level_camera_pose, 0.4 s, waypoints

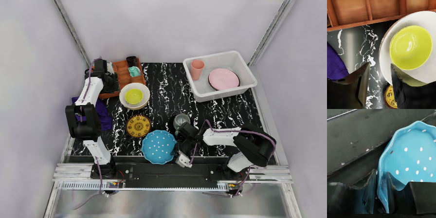R 47 953 272, -64 64 -42, -77 -48 42, 16. L -279 833 618, 11 84 53, 98 -19 10, 32. Camera 975, -1 86 51, 100 1 0
R512738318436564458423452542016 L430708405511584553598481510032

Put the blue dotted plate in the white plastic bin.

R512739318436564458423452542000
